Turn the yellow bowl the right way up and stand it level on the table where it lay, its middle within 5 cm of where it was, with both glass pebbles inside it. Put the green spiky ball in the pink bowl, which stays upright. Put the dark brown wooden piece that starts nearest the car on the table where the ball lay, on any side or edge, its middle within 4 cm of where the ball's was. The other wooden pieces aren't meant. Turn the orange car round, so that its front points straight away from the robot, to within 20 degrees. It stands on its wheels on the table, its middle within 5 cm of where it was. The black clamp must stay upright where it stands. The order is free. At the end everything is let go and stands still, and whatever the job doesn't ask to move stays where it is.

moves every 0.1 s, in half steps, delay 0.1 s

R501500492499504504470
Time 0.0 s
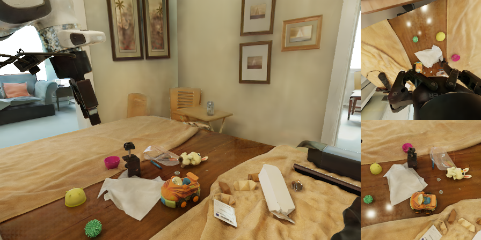C516 R444543382519598508445504584088e365448282

R501500484499506506470
R505502461496516515473
R506502440494524525484
R506516430493530532495
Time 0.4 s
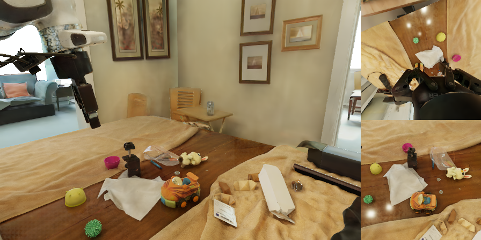C516 R445544378515599506449503586058e366448282

R506526430494534536500
R503548445494534536500
R501570457494534536500
R497570472493528532500
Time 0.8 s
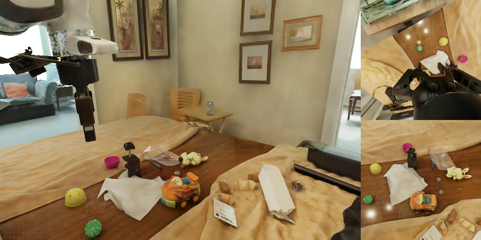C516 R447549369500600502463498593059e369447284

R496580478493526530500
R497584484494526527500
R498590486494528527500
R502596489496528525500
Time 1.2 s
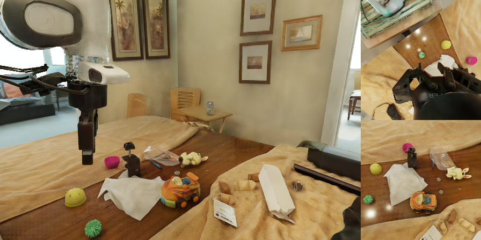C516 R446561365486599499474498597059e377445291

R504600489496528525500
R505600491496528525500
R505596491496528525500
R507588493496526523500
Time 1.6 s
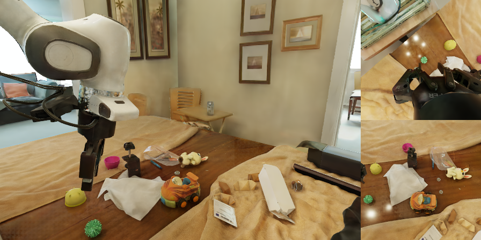C516 R445576362474597498486498599059e388444299

R508576497497524519500
R510560500499520516500
R511546504498516513500
R512528508500512510500
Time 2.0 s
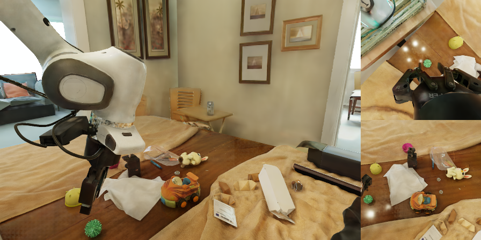C516 R445587360465594499495500600059e398444305

R512522508501510508500
R512518508501510506500
R511518506501510506500
R509518505501510506500
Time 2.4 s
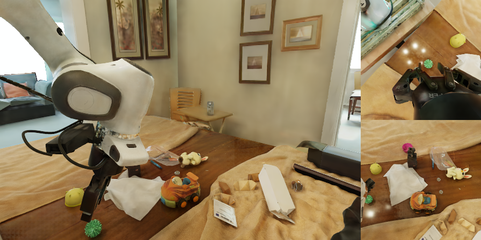C516 R445590360462593499498501600059e402445308

R509520505501510506500
R511520504503508506500
R511516504503508504500
R511510506503506504500
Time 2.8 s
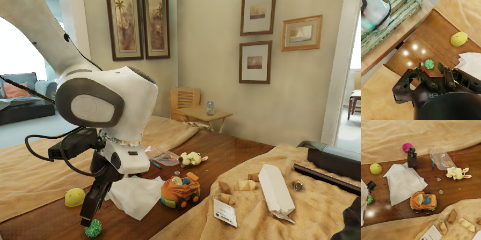C516 R445593359460592499501501600059e405446310

R509504507
R510500509
R509500507
R509498507
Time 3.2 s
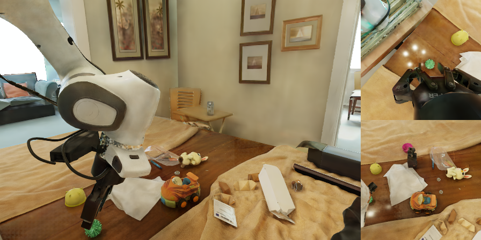C516 R445594360459591500502501600059e406447310

R507498505
R505500503
hold
hold
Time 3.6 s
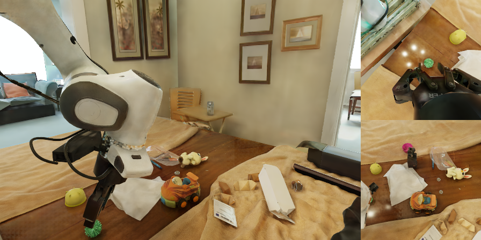C516 R446593360459591501503500600059e407447311

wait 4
R498504500
R496508501
R492522503
R491534506
R489544508
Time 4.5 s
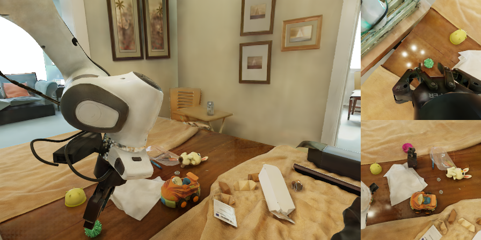C516 R446595360458591502504500600059e409447312

R486550511
R486546511
R485538509
R489526508
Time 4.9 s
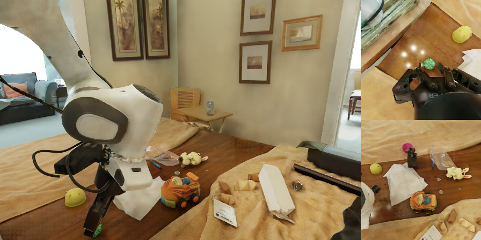C516 R445601361458591502504500600059e412449314

R491516506
R493508507500498498460
R493504507501498496460
R495502507501498496460
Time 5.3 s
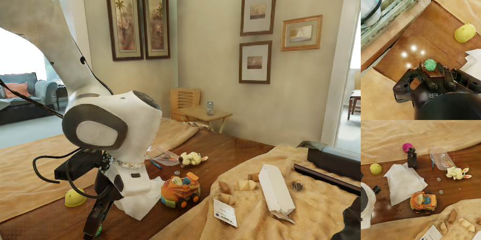C516 R445603361458591501504500600044e414450316

R493502507500498498460
R493502505500500498466
R493502505500500498469
R493502505500500498469
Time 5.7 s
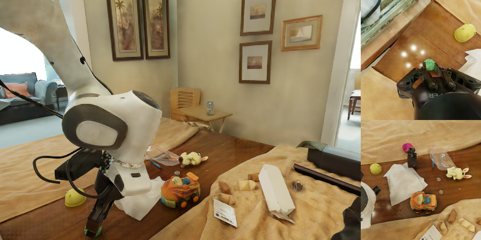C516 R445603361458591502503500600031e413450316

R492502503500500498469
R492502503
R492502503
R492502503
R492502503
R492494503
R492486503
R492462503
R494438501
R496428499
R495424493
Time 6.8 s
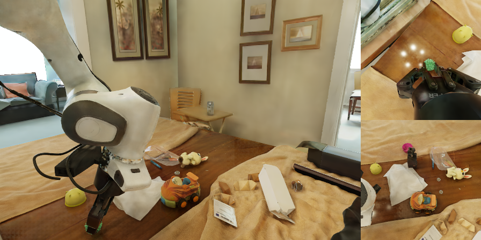C516 R445600363459591502502498600031e411449314

R492440489
R491458483
R490474479494502501490
R490484477494502501490
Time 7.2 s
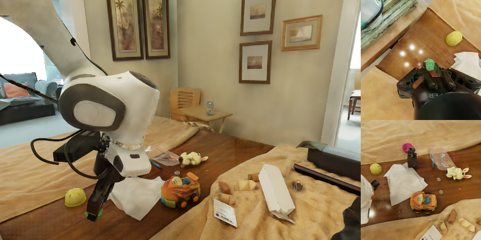C516 R445594364460592504502497600031e407447311

R490486479492502501490
R492486479494502501490
R495486483
R498488486
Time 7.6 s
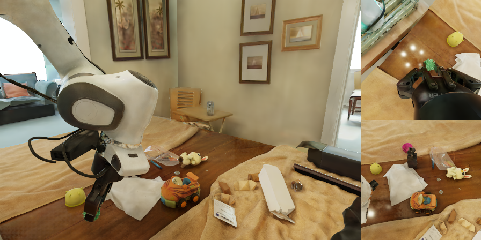C516 R444593363459591502503499600031e406447311

R500492490
R503496493
R504500497
R502504500
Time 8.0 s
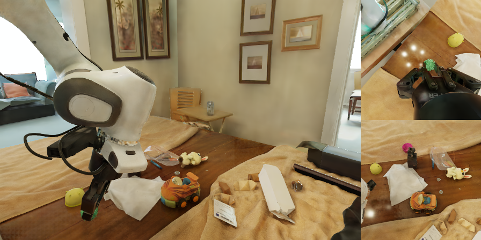C516 R444592362460592502503500600031e404446309

R502504502
R500504502
R500504502
R500504502
R500504502
R500504502
R500504502
R498498514500500500490
R497490529500502498490
R493476554499506492490
R489464579498510488490
R487456589498510486490
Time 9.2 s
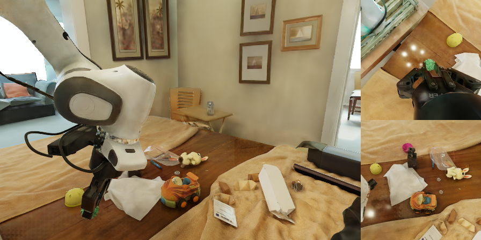C516 R443590365461592501505501600031e403446310

R486450596497512484490
R488446595499512484490
R488446595499512484490
R493458568500510486490
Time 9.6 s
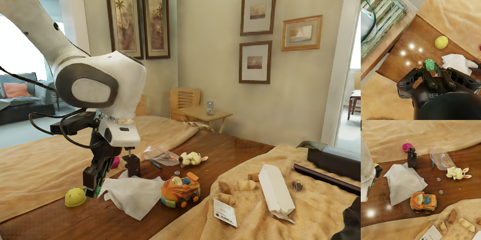C516 R441584378467594502510502599031e400445310

R492462570500510486490
R492464574498510486490
R491460589499512484490
R487464602499512482490
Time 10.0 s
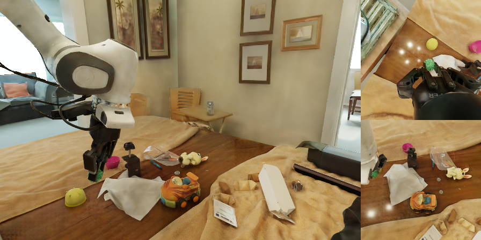C516 R439579388472596502515503599031e398445311

R486470608499512482490
R486478610499514484490
R487490614499514484490
R488500618500514486490
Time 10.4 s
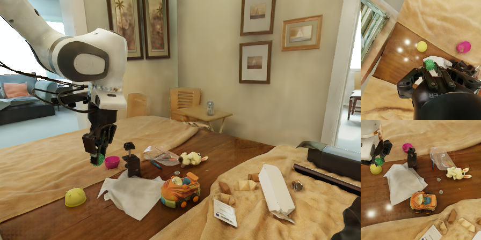C516 R436574401481598501521503598031e398446313

R488508620500512486490
R486520622500512488490
R486528622500512488490
R486534618500512490490
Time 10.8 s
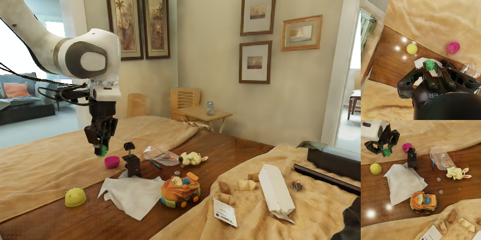C516 R435574415488599500527503596031e401448320

R485544616500512490490
R485552614503510491490
R484558610503510491490
R484564606503508493490
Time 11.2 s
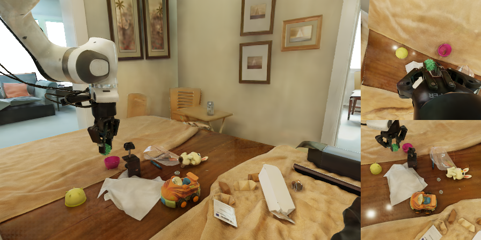C516 R433580427494600500532502595031e406453330

R486564598503508493490
R491558589503506493490
R493550578503506495490
R493538566503506495490
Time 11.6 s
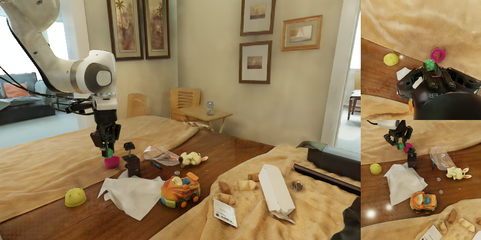C516 R431588437497600499534502594031e410459339

R493532556503504495490
R494526548
R493524544
R495522539
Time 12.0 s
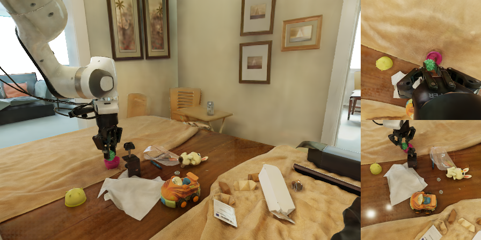C516 R430592442498600499536502593031e411463344

R494520538504502497490
R494520538
R494518534
R493516530
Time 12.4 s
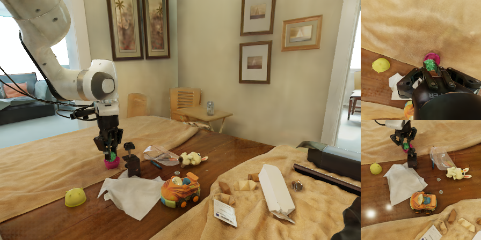C516 R430594444499600498536502593031e412465346

R494516525
R496512523504502497517
R495510521504502497517
R493508521504502497517
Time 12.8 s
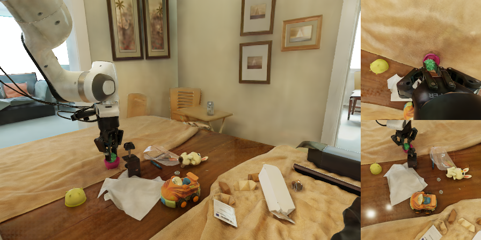C516 R430595444499600498537502593039e412466347

R493506521504500499509
R493506521
R495506517
R496506511
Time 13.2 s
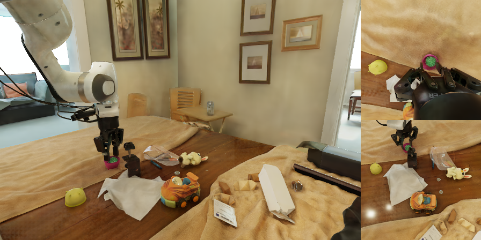C516 R430596446500600499537501593048e412466348

R497504507
hold
hold
hold
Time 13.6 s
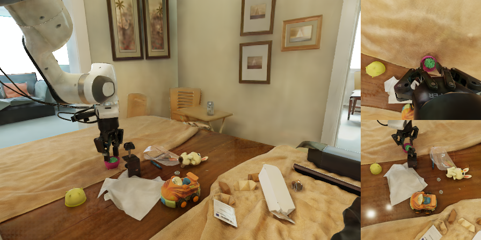C516 R430596447500600500537500593048e411467349

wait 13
R499494496
R499492496
R499482494
R496474490502500500500
R486472464507506505500
R473474434510510510500
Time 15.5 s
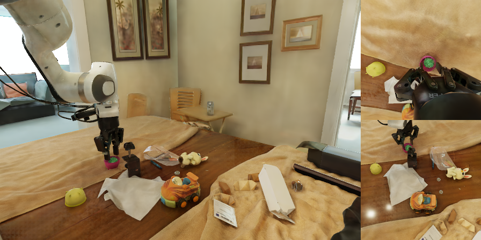C516 R429595448499600501538500592048e411465347

R472480430510508509500
R469484414512508510500
R464486407516510511500
R458488398518512513500
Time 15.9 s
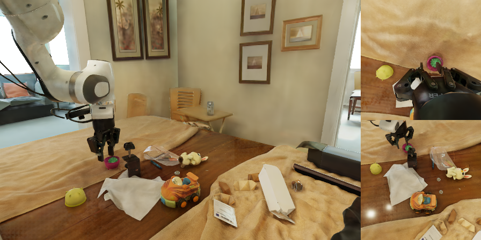C516 R425593439492599507545497589048e409460341

R469490414514508508500
R473488411516510509500
R470486410518512513500
R476486417518512511500
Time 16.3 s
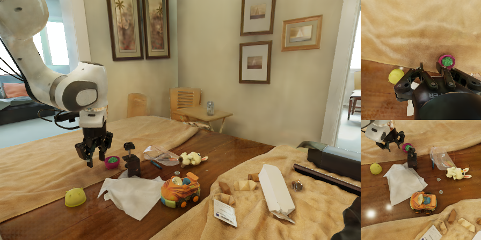C516 R419593429485598516552494585048e407454332

R488488417520516513528
R495486422525520516528
R502488427530524519525
R508488430532524521515
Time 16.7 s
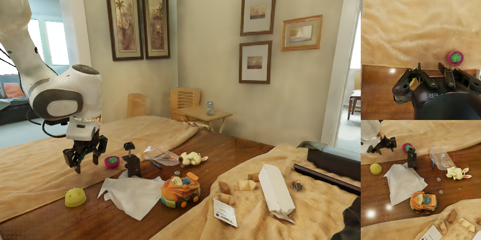C516 R417593418476593529563492577071e405450325

R511488433532526521505
R512488437532526521500
R506486440533526525500
R503482445535524525500
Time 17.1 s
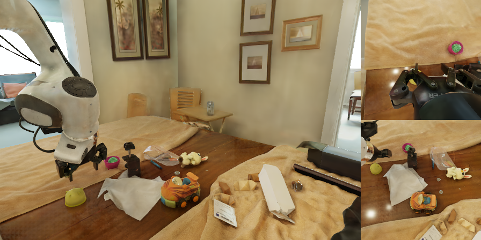C516 R418593409471583548576490564077e403448320

R503480447535526527500
R505480446535526527500
R505480446535526527500
R505480448535526525500
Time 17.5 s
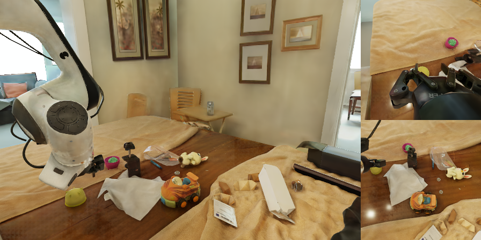C516 R419593401468569565586493550077e403447316

R504482463527518516500
R503486467523516514500
R499488472520514513500
R498490476518512513500
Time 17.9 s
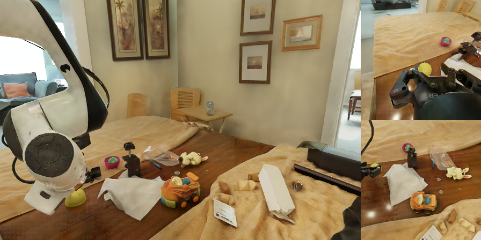C516 R420592396470558576592496540077e405447314

R498494476516510511500
R499498480514510510500
R497502482514508508500
R496504487512506508500
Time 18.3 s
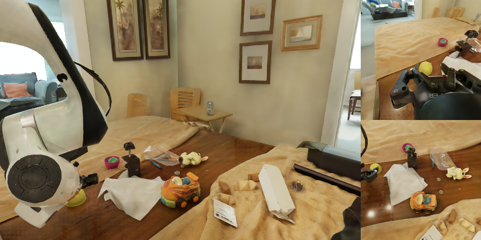C516 R420592392472552581594498534077e407447313

R494506489509504507500
R496506490509504507500
R495504495507504505500
R495502497507502503500
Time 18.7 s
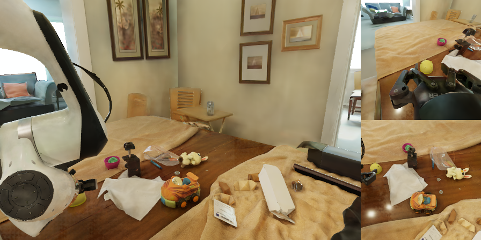C516 R420593390473549583595500531077e410448313

R496500499
R496498501
hold
hold
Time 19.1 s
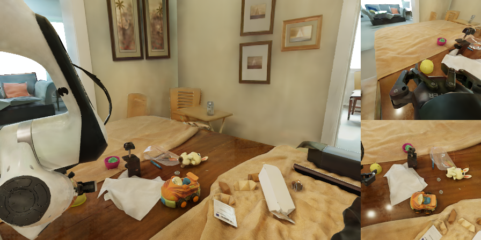C516 R419593390473548583595500531077e411448313

hold
hold
hold
hold
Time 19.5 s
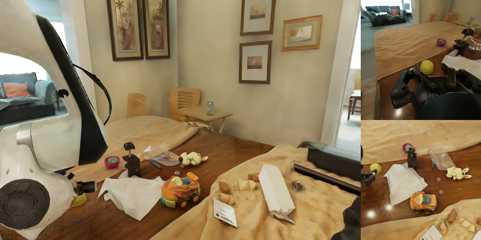C516 R419593390473547584595500531077e412449313

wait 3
R499504504
R497510509
R493526519
R492540534
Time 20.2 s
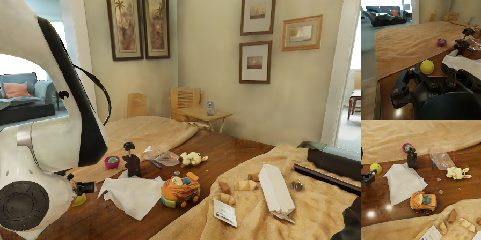C516 R419593390473547584595499531077e414450314

R489550544
R486558551
R487556545
R490552536494498501500
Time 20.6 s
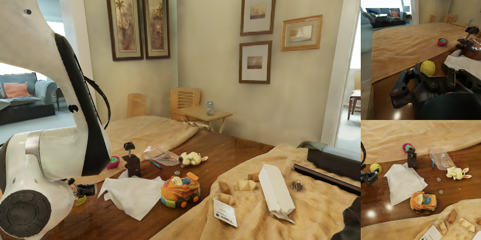C516 R417598395473544586595499530077e421453317

R494540527494498499500
R499532518492498499500
R500524514492500499500
R502518510491500497500
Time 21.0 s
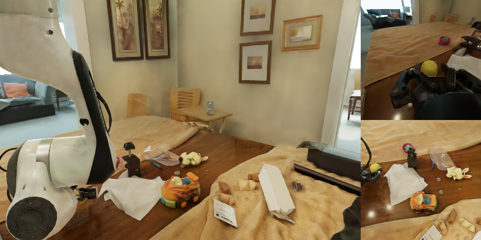C516 R417601398472544586595500531077e427457319

R499514508493498497460
R499512506493498497460
R499512506493498497460
R499510506494498499460
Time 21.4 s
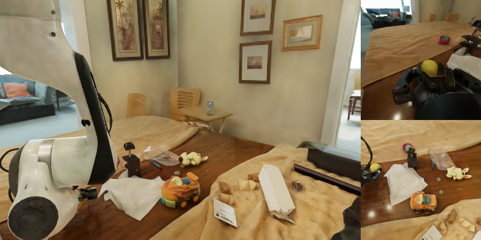C516 R417602398473545585595500531054e427457320

R499508504496500499460
R498508502496500501460
R498508502496500501460
R498508500
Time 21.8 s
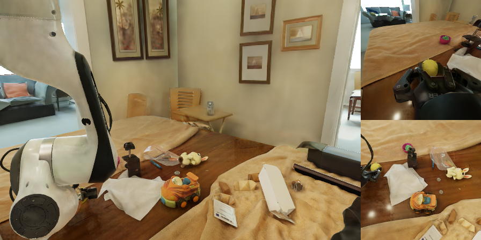C516 R417602399473545585595499531054e426457320

R498508500
R498508500
R498508500
R498502500492500499490
R498496500487500498490
R500482500477500494490
R500466500466500490490
R500460498464500490490
R499454496468500489490
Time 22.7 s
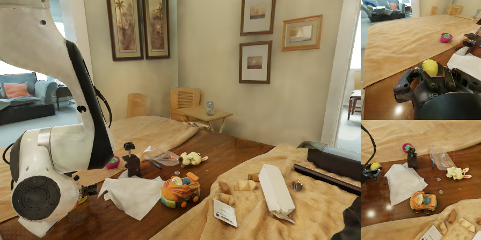C516 R416602399473557578595500532054e419453320

R501458494480502491490
R507468491489504496490
R508478485496504499490
R505488483
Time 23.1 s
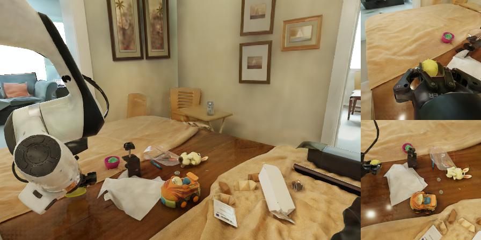C516 R416597401475564573595499532054e408449319

R503492481
R503492483
R504490487
R505490491
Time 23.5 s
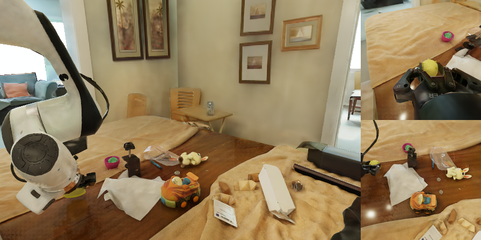C516 R416597399476565572595500531054e407448318

R503490495
R500494500
R496496503
R495498505
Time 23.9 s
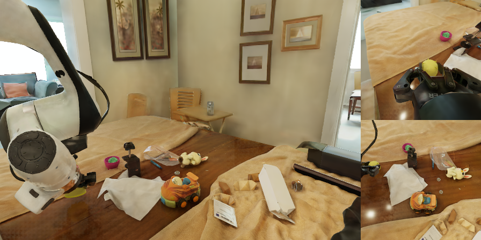C516 R417596398477565572595500531054e405448317

R494500503
R496502503
R496502503
hold
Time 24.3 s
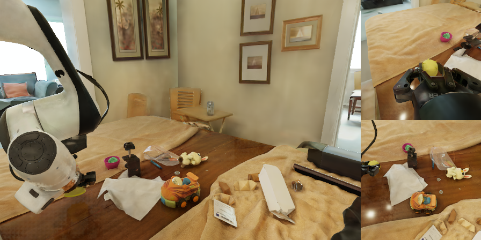C516 R417596398476564573595500531054e405448317

hold
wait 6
R502502500495500497490
R502502500491498493490
R506502497480496487490
